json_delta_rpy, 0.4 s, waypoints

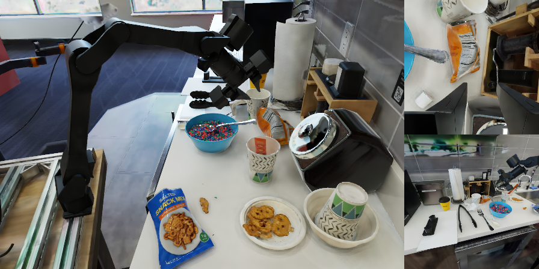R 502 148 202, 65 23 -72, 76 -11 65, 30. Camera 218 -527 556, 16 81 -56, 98 -22 -4

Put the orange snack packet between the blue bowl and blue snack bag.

{"arm": {"position": {"x": 50.9, "y": 43.2, "z": -54.4}, "rotation": {"roll": -18.1, "pitch": 2.6, "yaw": 22.3}, "grip": 0.36}}
